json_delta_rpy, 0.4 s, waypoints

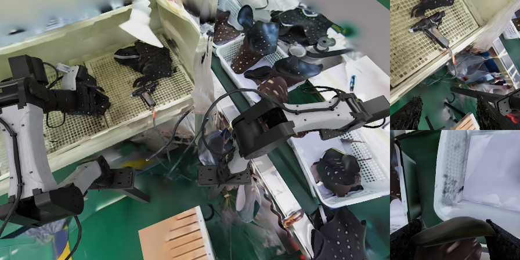R 143 -566 237, 44 -28 -85, -89 -28 -37, 67. L 196 182 329, 47 -47 -75, -22 -88 41, 56. Camera -174 -110 880, 42 -1 -91, -4 -100 0

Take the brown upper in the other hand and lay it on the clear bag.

{"right": {"position": {"x": 28.2, "y": 183.9, "z": 35.6}, "rotation": {"roll": -0.3, "pitch": -6.7, "yaw": 11.5}, "grip": 0.29}, "left": {"position": {"x": -69.8, "y": -94.5, "z": -22.3}, "rotation": {"roll": -27.2, "pitch": -10.6, "yaw": -12.2}}}
